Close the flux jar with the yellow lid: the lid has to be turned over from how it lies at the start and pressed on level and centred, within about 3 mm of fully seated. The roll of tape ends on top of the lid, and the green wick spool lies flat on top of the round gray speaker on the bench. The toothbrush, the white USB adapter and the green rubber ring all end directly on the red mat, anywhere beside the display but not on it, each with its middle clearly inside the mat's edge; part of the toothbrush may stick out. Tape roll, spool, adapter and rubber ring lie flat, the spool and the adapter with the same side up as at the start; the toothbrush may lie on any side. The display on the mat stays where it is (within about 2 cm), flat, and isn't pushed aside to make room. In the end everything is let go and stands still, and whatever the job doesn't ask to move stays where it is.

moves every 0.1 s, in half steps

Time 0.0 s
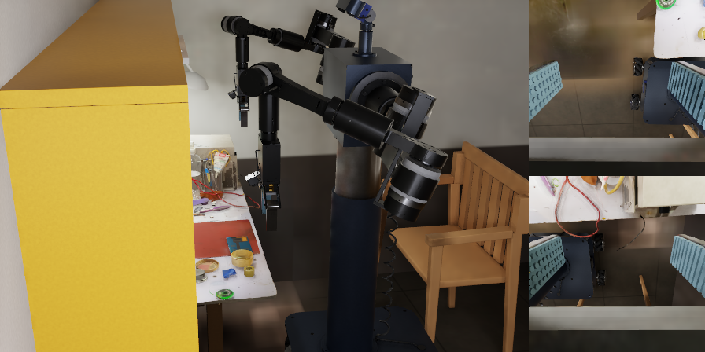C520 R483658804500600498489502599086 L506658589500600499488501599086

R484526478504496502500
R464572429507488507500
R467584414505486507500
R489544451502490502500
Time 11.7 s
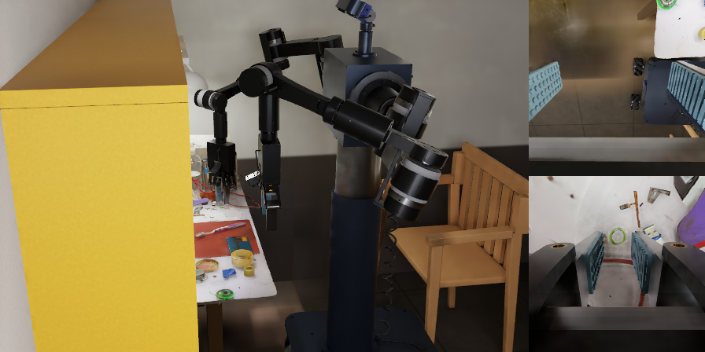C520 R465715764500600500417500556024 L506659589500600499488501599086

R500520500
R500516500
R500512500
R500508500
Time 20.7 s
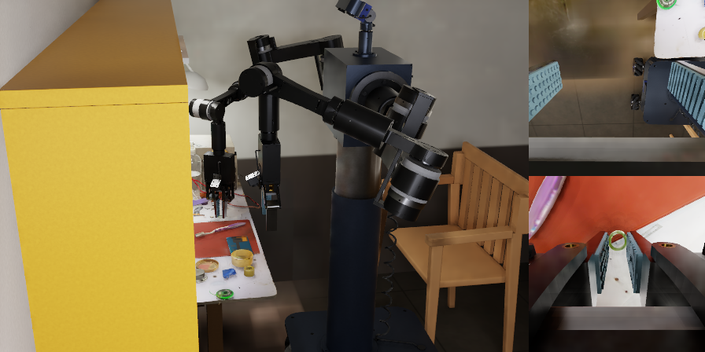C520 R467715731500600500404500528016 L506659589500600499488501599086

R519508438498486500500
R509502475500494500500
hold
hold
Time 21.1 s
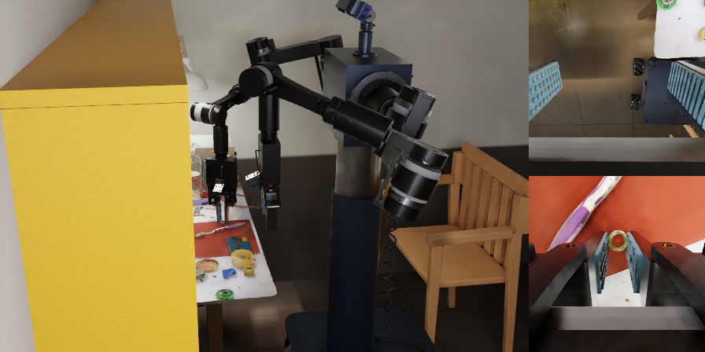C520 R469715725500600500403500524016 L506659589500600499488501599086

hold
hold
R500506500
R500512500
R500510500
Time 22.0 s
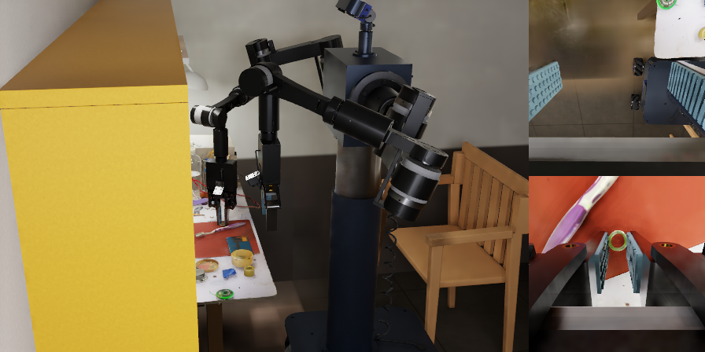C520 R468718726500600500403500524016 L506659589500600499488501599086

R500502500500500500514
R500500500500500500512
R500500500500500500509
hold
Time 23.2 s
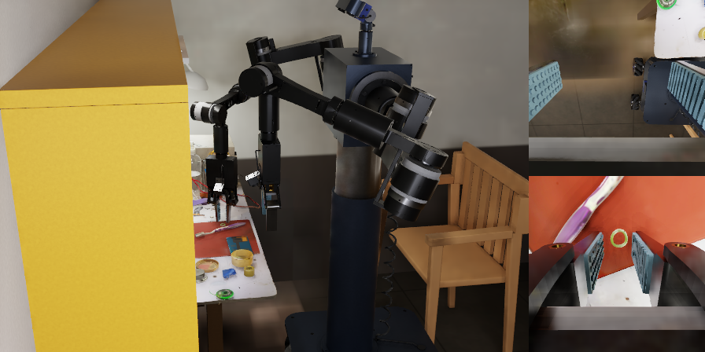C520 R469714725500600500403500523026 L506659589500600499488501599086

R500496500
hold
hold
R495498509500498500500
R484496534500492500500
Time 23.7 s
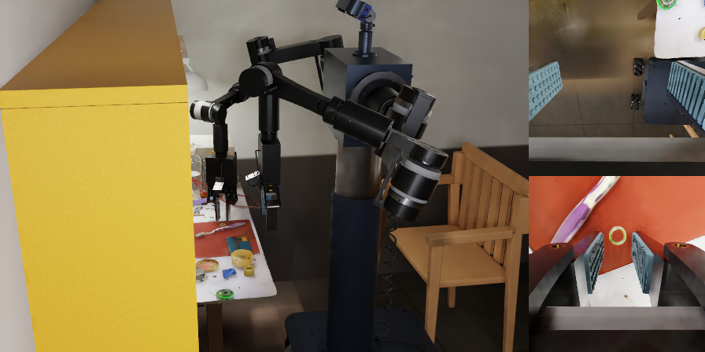C520 R468714727500600500402500522026 L506659589500600499488501599086

R471494565500484500500
R461490592500480500500
R460486608500478500500
R463484615500476500500
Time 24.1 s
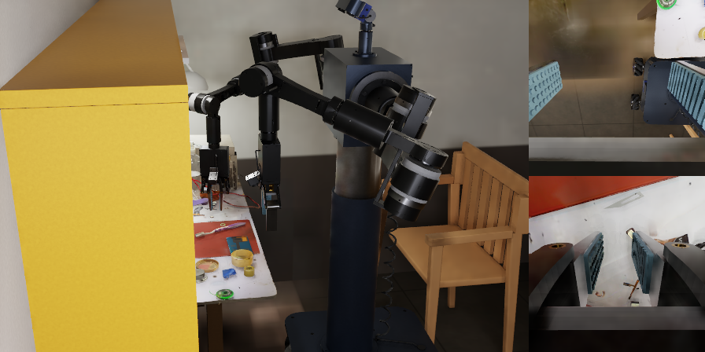C520 R461712746500600500400500505026 L506659589500600499488501599086

R471484611500476500500
R479484598500478500500
R485486577500484500500
R493490547500492500500
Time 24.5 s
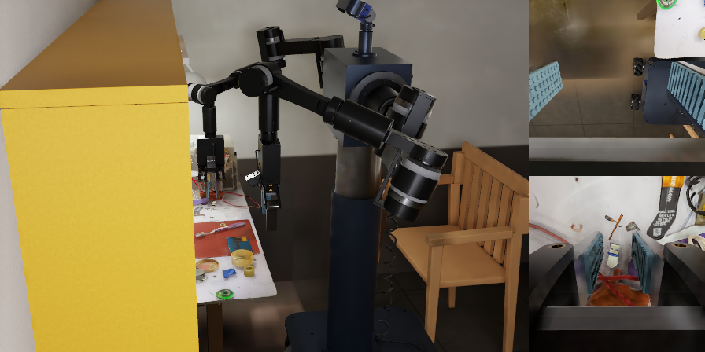C520 R457709764500600500400500490026 L506659589500600499488501599086

R498496518
hold
hold
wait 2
R500510500500498500500
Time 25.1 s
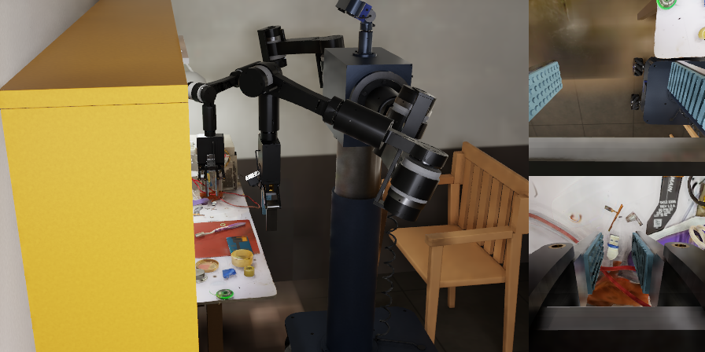C520 R457709766500600500401500489026 L506659589500600499488501599086

R500522500500496500500
R500526500500496500500
R502526500500496500500
R502526500500496500500
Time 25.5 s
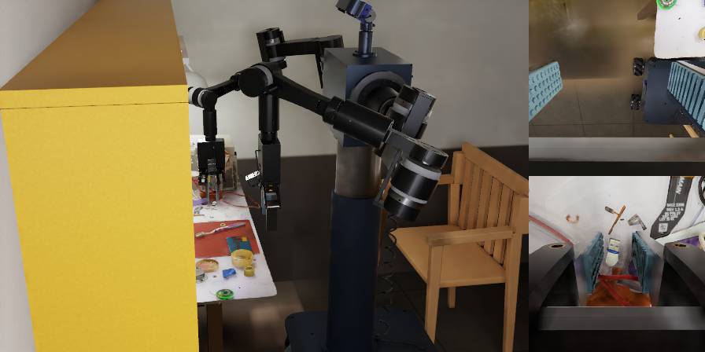C520 R457713766500600500401500486026 L506659589500600499488501599086

R500526500500496500500
R500516500
R500512500
R500514500
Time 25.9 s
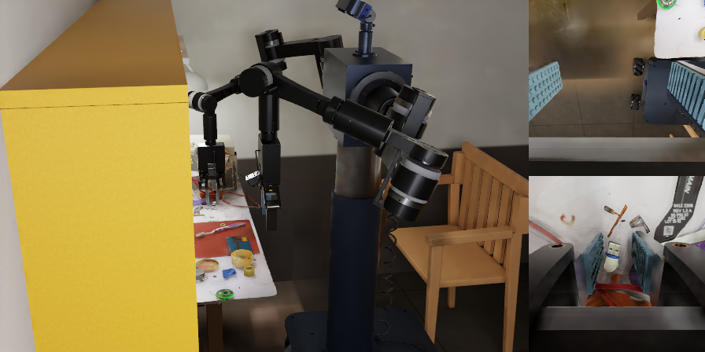C520 R457717766500600500401500485026 L506659589500600499488501599086

R500512500
R500508500
R500504500500500500495
R500500500500500500495
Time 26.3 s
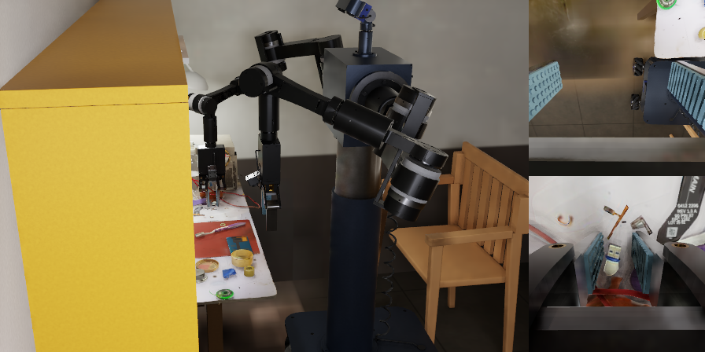C520 R457718766500600500401500485023 L506659589500600499488501599086

R500500500500500500495
R500500500500500500493
R500500500500500500493
R500500500500500500493
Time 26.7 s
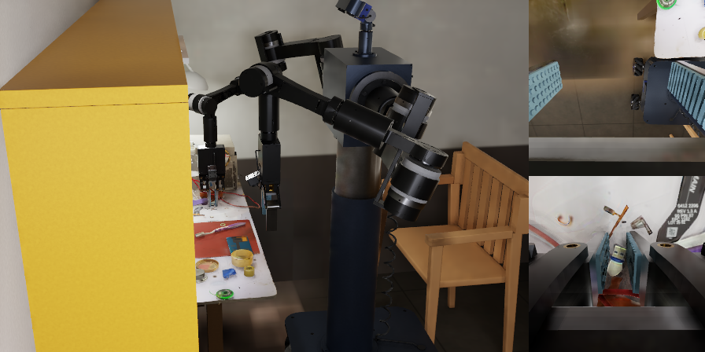C520 R457718766500600500401500485015 L506659589500600499488501599086

R500500500500500500494
R500500500500500500495
R500500500500500500495
R500496498500500500507
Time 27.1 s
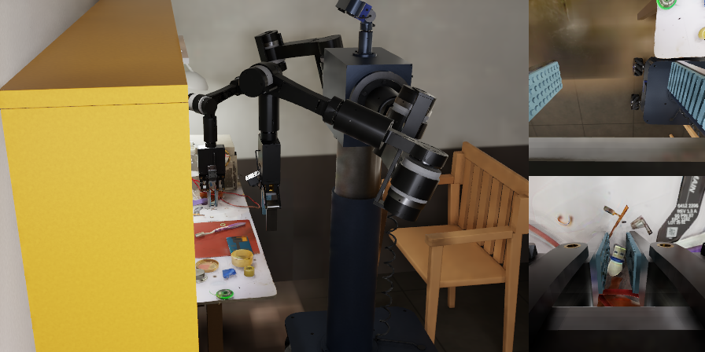C520 R457718765500600500401500485015 L506659589500600499488501599086

R500492496
R501494492
R501496488
R502496486
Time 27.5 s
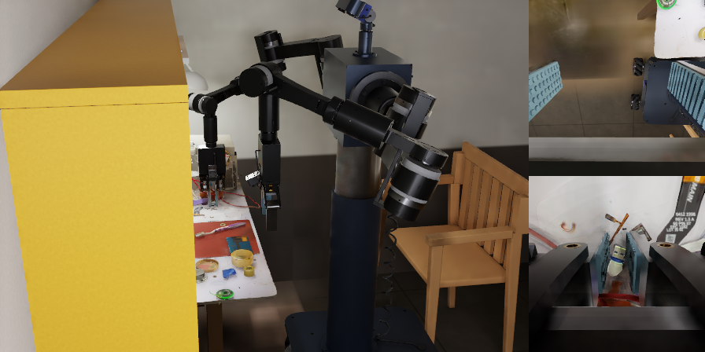C520 R457717764500600500401500484015 L506659589500600499488501599086

R501498492
R500488498
R500478500
R498472500
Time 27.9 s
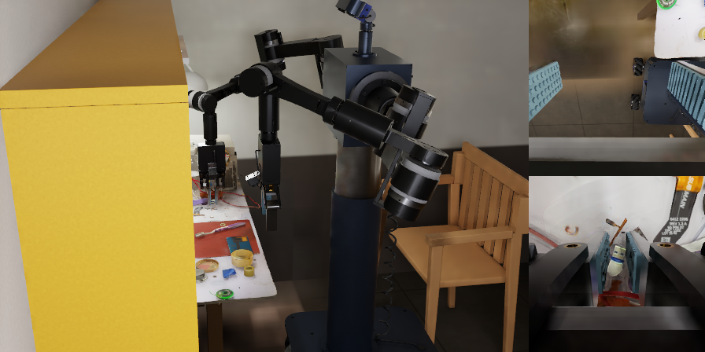C520 R457714763500600500401500484015 L506659589500600499488501599086

R498472500
R500484500
R500494500
hold
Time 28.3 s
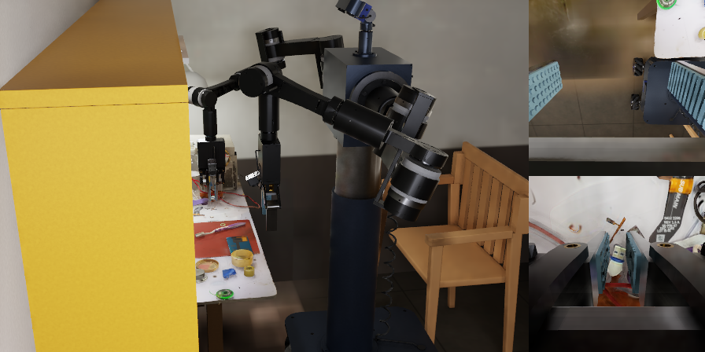C520 R457712763500600500401500484015 L506659589500600499488501599086

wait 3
R501502488
R509504453
R520506408
R537508369
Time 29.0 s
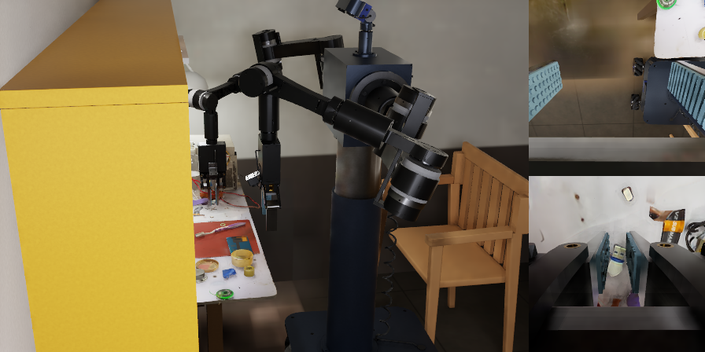C520 R460712750500600500401500485015 L506659589500600499488501599086

R553508347
R569504337
R578500342
R582498360
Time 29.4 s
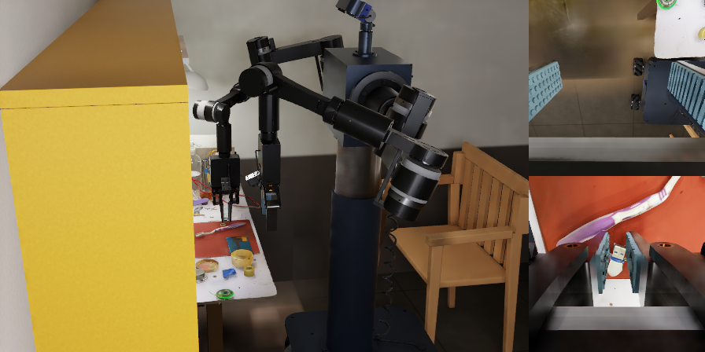C520 R474713718500600500401500485015 L506659589500600499488501599086

R571496391
R548496433
R519498474
R502500496
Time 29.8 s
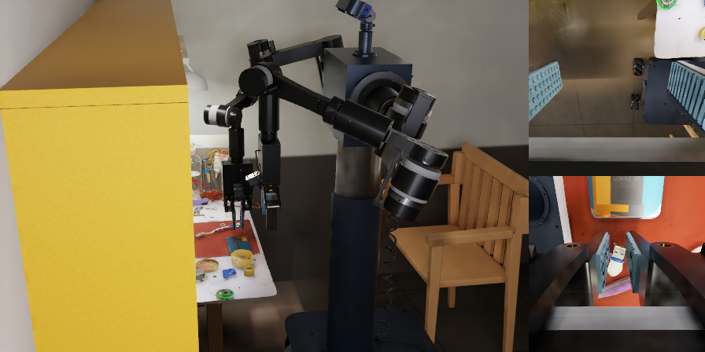C520 R482712706500600500401500484015 L506659589500600499488501599086

hold
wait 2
R500510500
R500518500
R500520500
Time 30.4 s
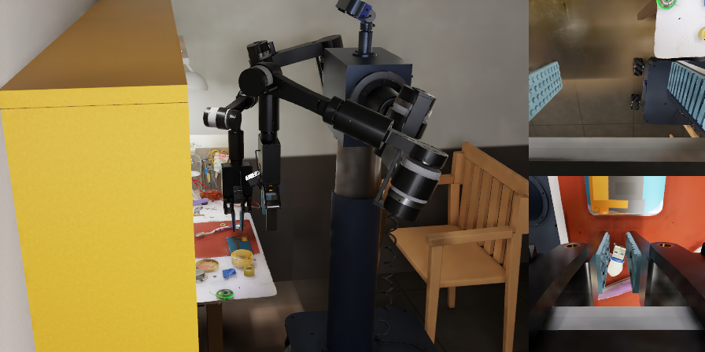C520 R481714706500600500401500485015 L506659589500600499488501599086

R500520500
R500514500
R500508500
R500506500
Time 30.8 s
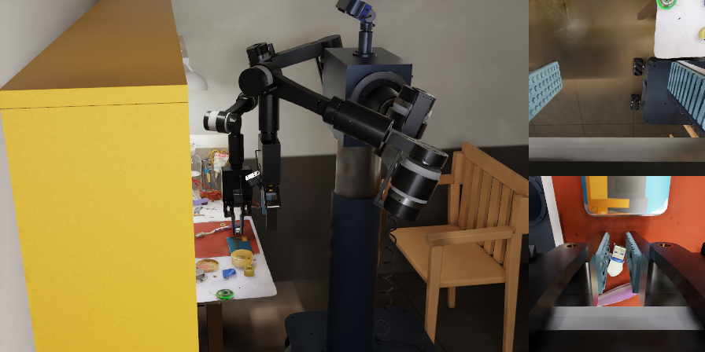C520 R482717707500600500401500485015 L506659589500600499488501599086

R500506500
hold
R500502500500500500514
R500500500500500500511
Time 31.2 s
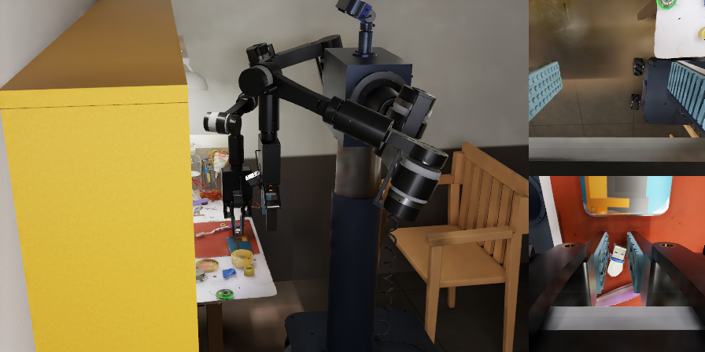C520 R482718707500600500401500485020 L506659589500600499488501599086

R500500500500500502508
hold
hold
hold
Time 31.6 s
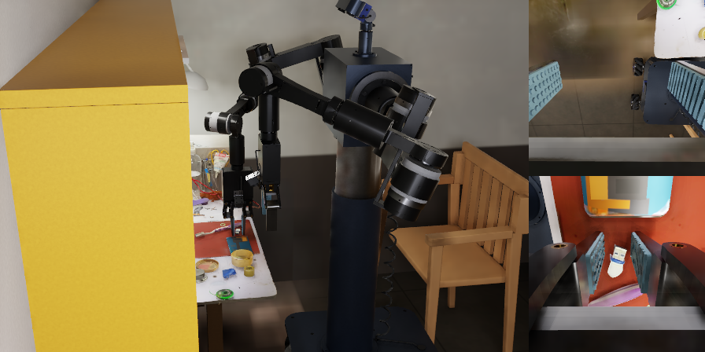C520 R482718706500600500401500484024 L506659589500600499488501599086

R500494500
R500488500
R500482500500500500540
R500476500500500500540
R500472500500500500540
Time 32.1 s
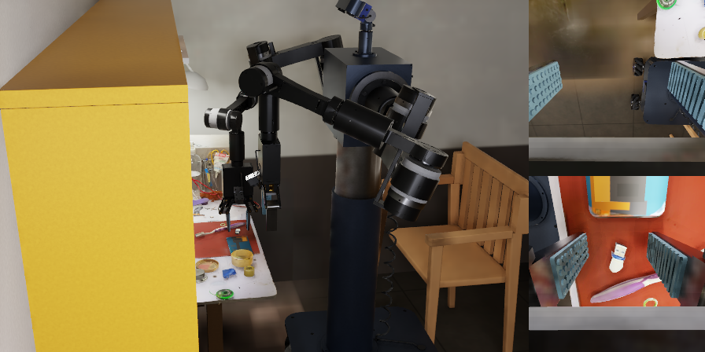C520 R482714706500600500401500484058 L506659589500600499488501599086

R500472500500500500526
R498484500500500500515
R498494500500500500507
hold
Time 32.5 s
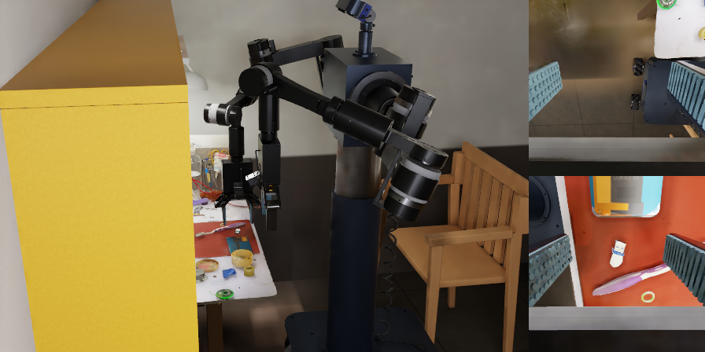C520 R482711706500600500401500484077 L506659589500600499488501599086

hold
hold
L494508499498498500500
L476530499494490503500
L454558501487482507500
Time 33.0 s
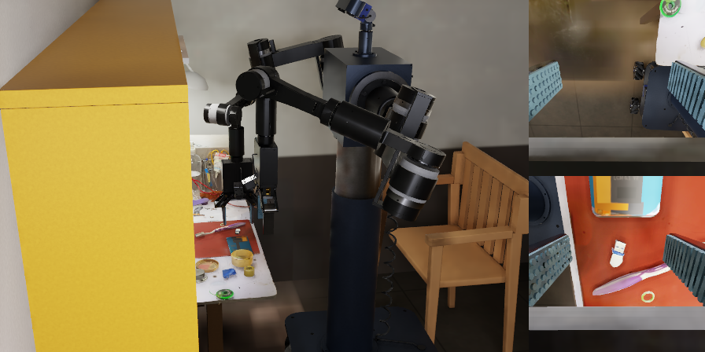C520 R482711706500600500401500484077 L502663589498600496482504598086

L437584505483478510500
L430602516484478514500
L428614534486480519500
L430620552490482521500
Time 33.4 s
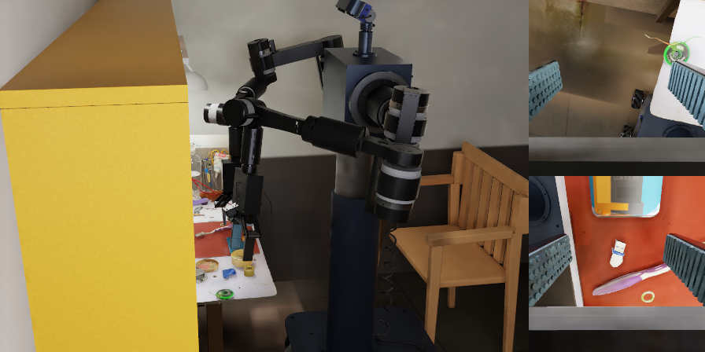C520 R482711706500600500401500484077 L487684593488598484464511593086

L440618570498486522500
L454608583504490521500
L468590585506494517500
L482568574509498513500
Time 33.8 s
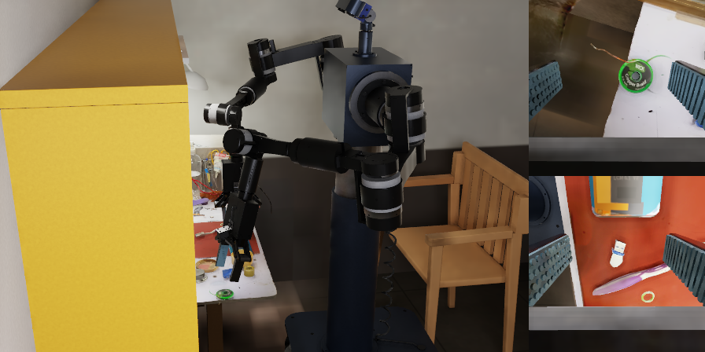C520 R482711706500600500401500484077 L478705610475596485456503590086

L492542549507500507500
L498516518
L500504504
hold
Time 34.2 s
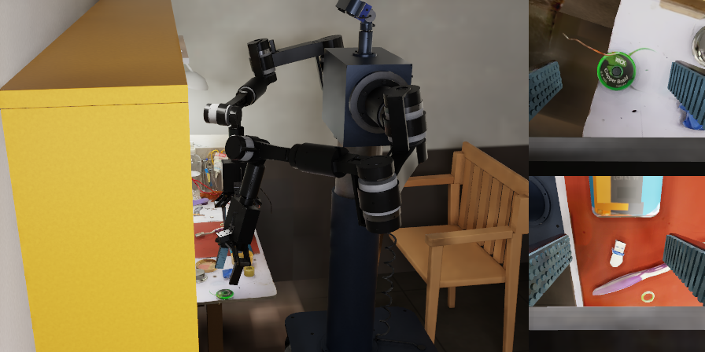C520 R482711706500600500401500484077 L477708614474596487456500590086

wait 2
L498510500500500500473
L496520500500500500473
L496524500500500500479
L494524497
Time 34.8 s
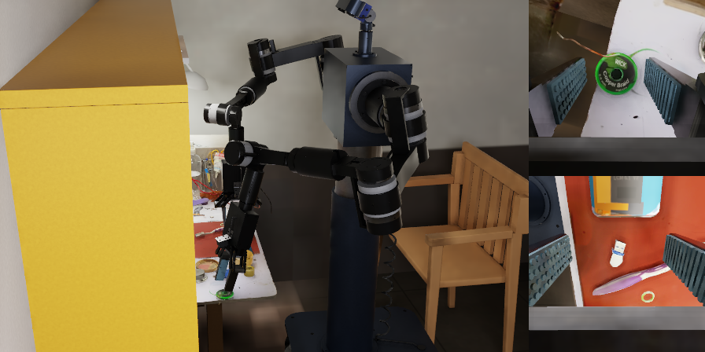C520 R482711706500600500401500484077 L477712613474596487456500590053

L496524500500500500507
L498524500
L498516500
L500512500
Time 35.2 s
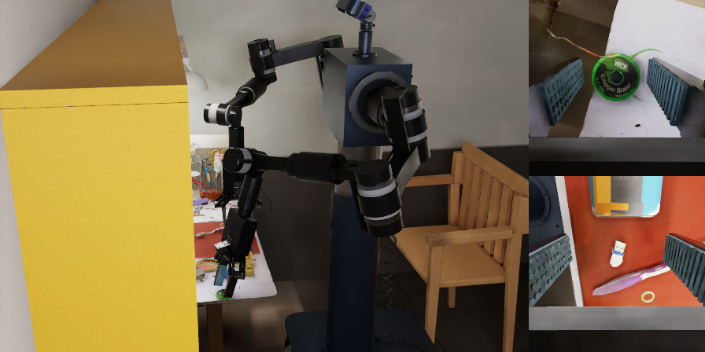C520 R482711706500600500401500484077 L476716613474596487456500590056

L500514500
L500512500
L500508500
L500504500500500500484
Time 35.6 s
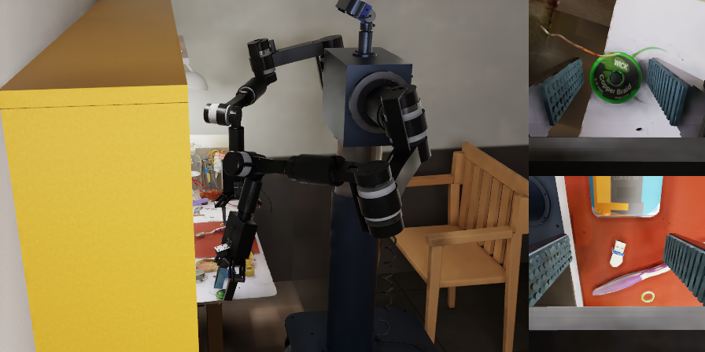C520 R482711706500600500401500484077 L476718613474596487456500590055

L500502500500500500484
L500500500500500500487
L500500500500500500495
L500500500500500500495
L500500500500500500495
L500494500500500500505
L500488500
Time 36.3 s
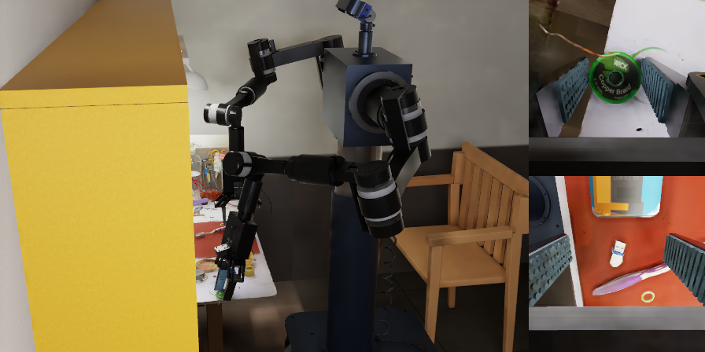C520 R482711706500600500401500484077 L476718613473596487456500590046

L502482500
L500474500
L500472500
L500472500
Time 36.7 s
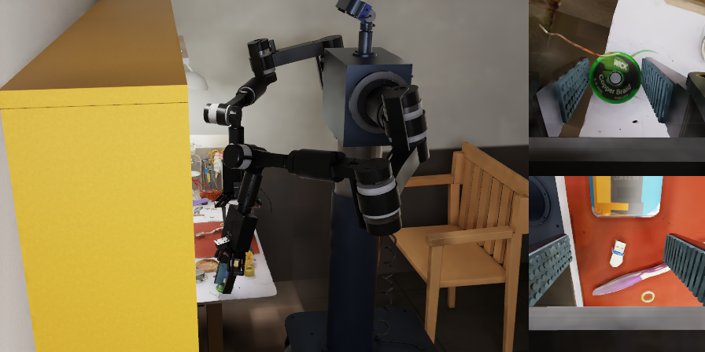C520 R482711706500600500401500484077 L476713614473596487456500590046

L500484500
L500496498
hold
hold
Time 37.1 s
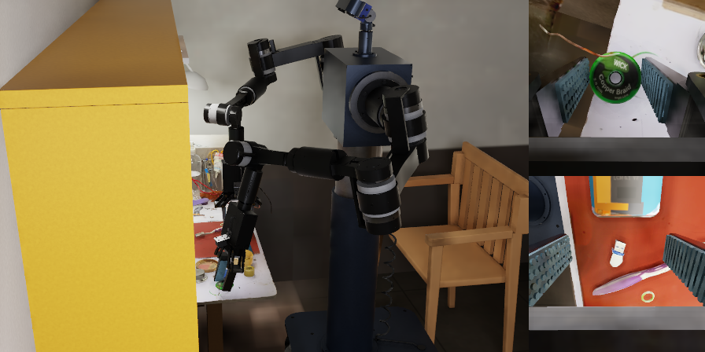C520 R482711706500600500401500484077 L476711613473596487456500590046

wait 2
L490498513500502500500
L468496549500510500500
L446492588500518500500
L441488614500522500500
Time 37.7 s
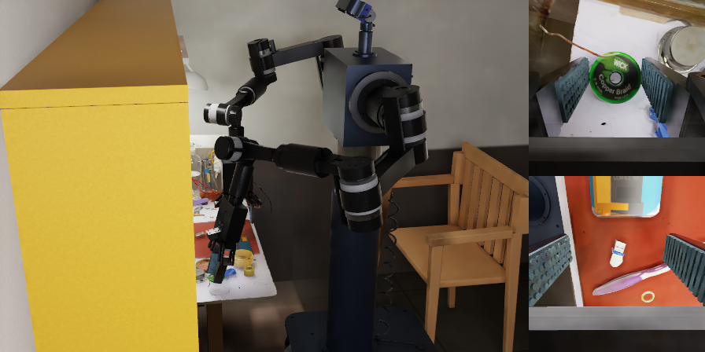C520 R482711706500600500401500484077 L468710625473596489464500593046

L451486613500522500500
L471490581500516500500
L488496535
L497500508
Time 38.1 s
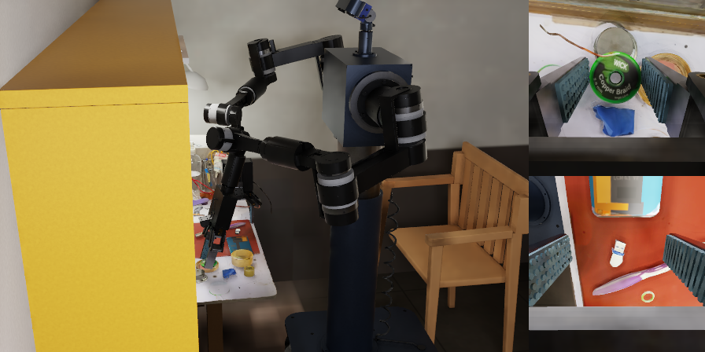C520 R482711706500600500401500484077 L463709639472596492472500596046

hold
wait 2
L488502497
L479506494
L485504494
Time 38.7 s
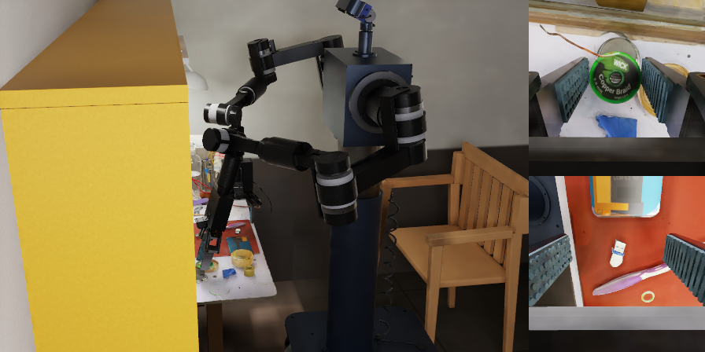C520 R482711706500600500401500484077 L460709637472596491472500596046

L484504496
L478506496
L486504496
L488504497
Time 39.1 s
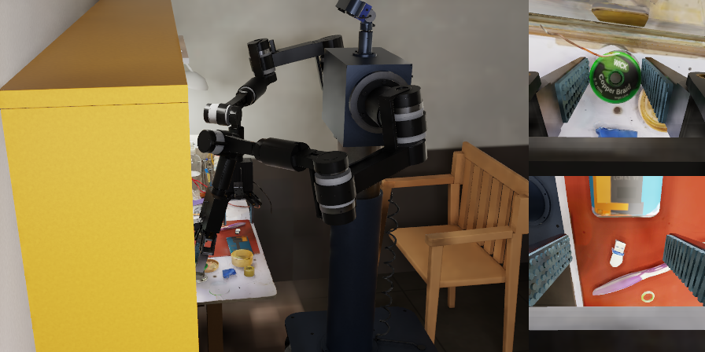C520 R482711706500600500401500484077 L457710637472596491472500596046

L486506496
L490510499
L498510500
L500508500
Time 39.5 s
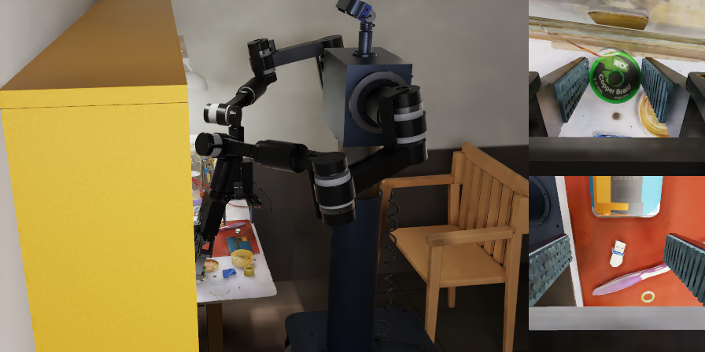C520 R482711706500600500401500484077 L456712636472596492472500596046

L500506500
L500504500
L500504502
L500502500500500500514
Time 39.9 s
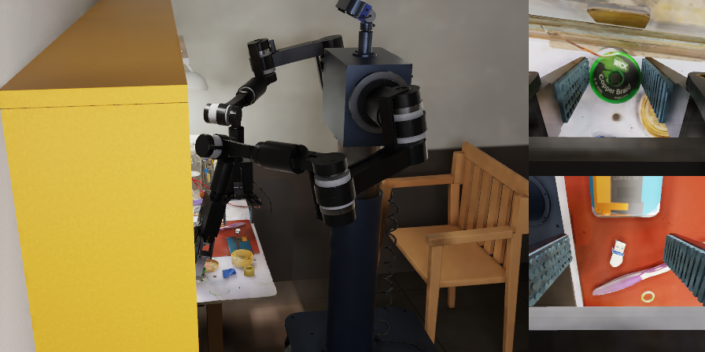C520 R482711706500600500401500484077 L456713636472596492472500596047

L500500500500500500512
L498500500500500500509
hold
hold
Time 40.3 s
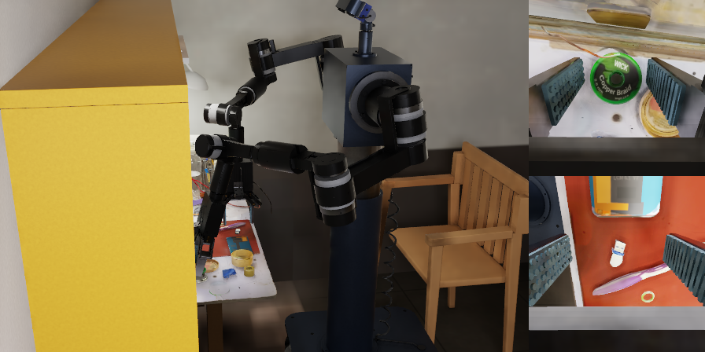C520 R482711706500600500401500484077 L456713636472596492472500596055

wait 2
L500494500
L500490500
L500482500500500500524
L500474500500500500524
L500472500500498500519
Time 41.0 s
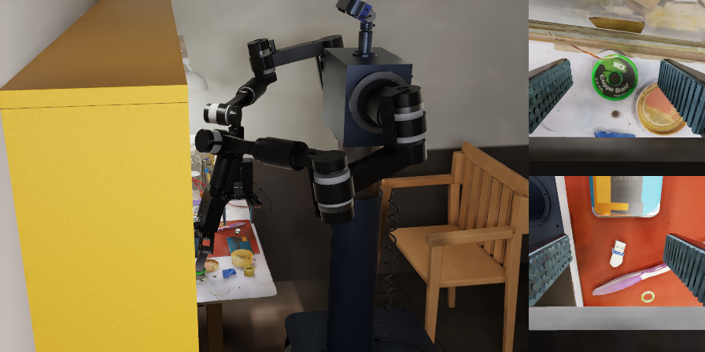C520 R482711706500600500401500484077 L456709637472596492472500596075

L500472500500500500506
L500484500
L500496500
hold
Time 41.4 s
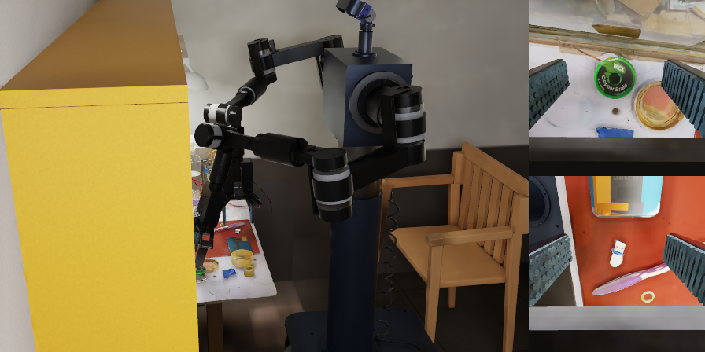C520 R482711706500600500401500484077 L455706637472596492472500596078

hold
L508504521502492496500
L525516567506478487500
L542522607508472481500
L541516597506480485500
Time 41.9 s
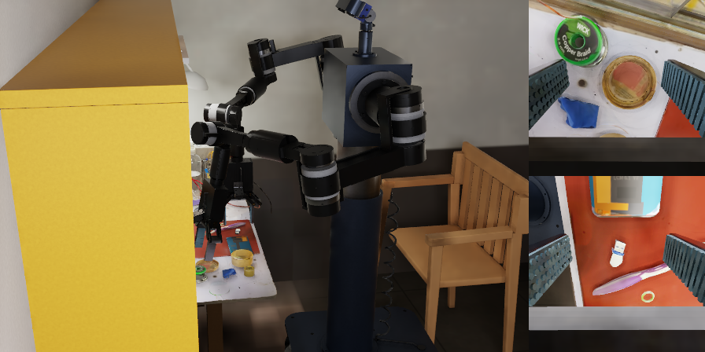C520 R482711706500600500401500484077 L461709651482598492458499591078

L521506547501492492500
L505500509
hold
hold
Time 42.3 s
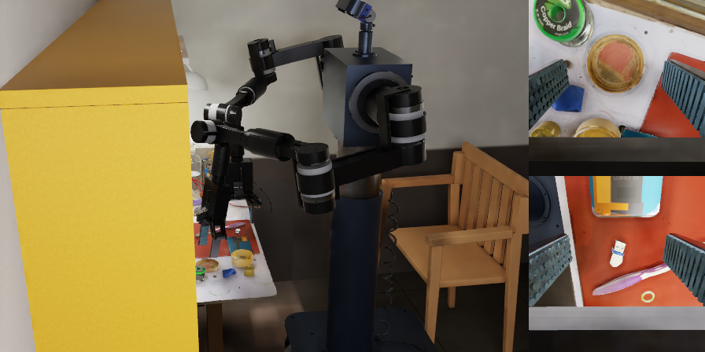C520 R482711706500600500401500484077 L463709654484598492456500590078

hold
L498512500
L494522497
L494526495
L494526497
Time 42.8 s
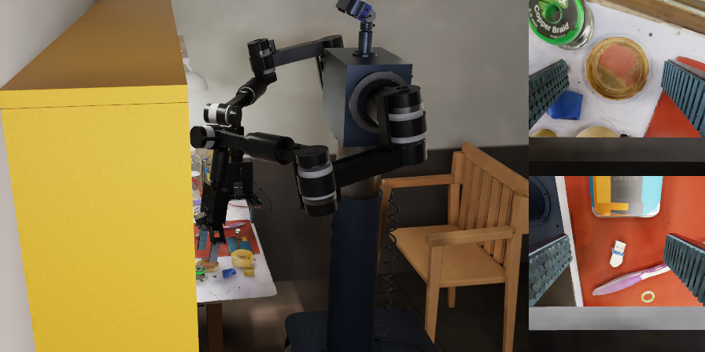C520 R482711706500600500401500484077 L462713653485598492455501589078

L496516500
L498514500
L498520498
L498518498
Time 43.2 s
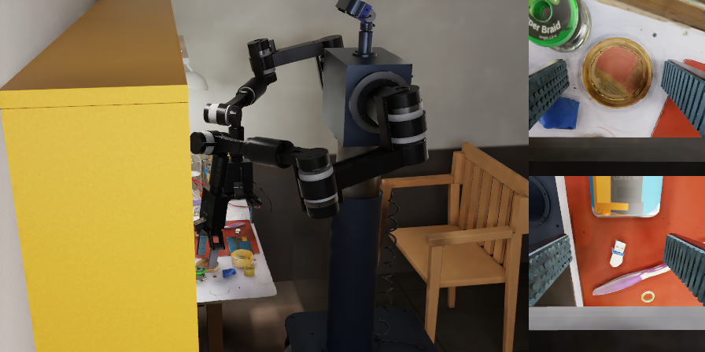C520 R482711706500600500401500484077 L461717653485598492455501589078

L498514500
L500514500
L500512500
L500508500
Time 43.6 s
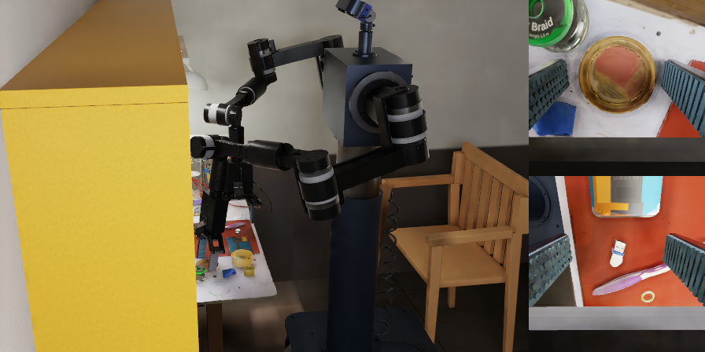C520 R482711706500600500401500484077 L461719653485598492455501589078

L498502500500500502495
L500500500500500500495
L500500500500500500495
L500500500500500500490
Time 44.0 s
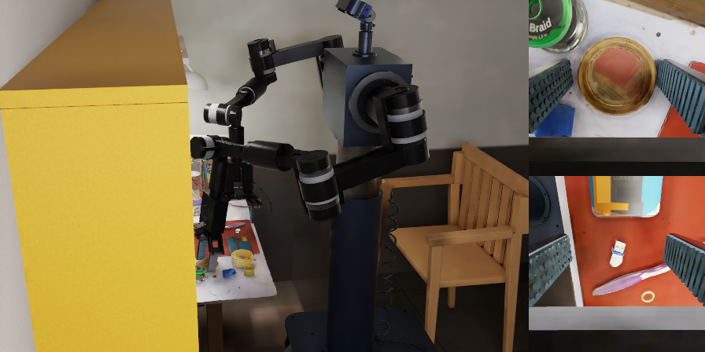C520 R482711706500600500401500484077 L461720653484598492455501589072

L500500500500500500490
L500500500502500500490
L500500500500500500490
L500500500500500500495
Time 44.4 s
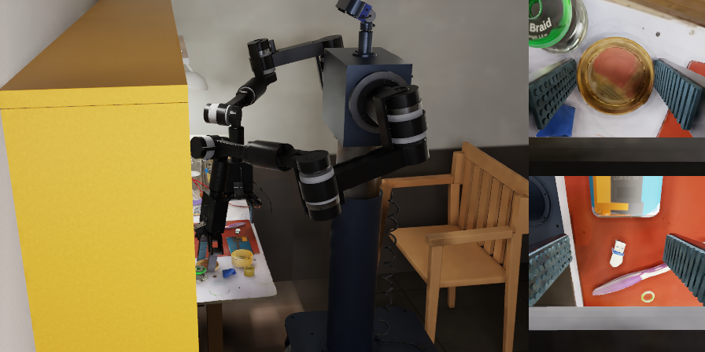C520 R482711706500600500401500484077 L461719653484598492455500590065

L500500502500500500495
L500496500500500500495
L500490500500500500505
L500480500
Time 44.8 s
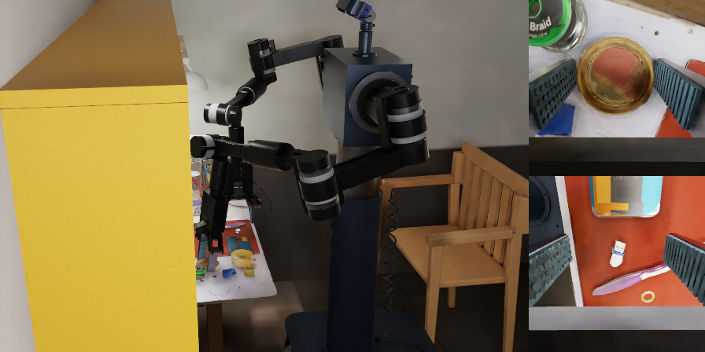C520 R482711706500600500401500484077 L461718653484598492456500590065

L500474500
L500472500
L500472500
L500482500
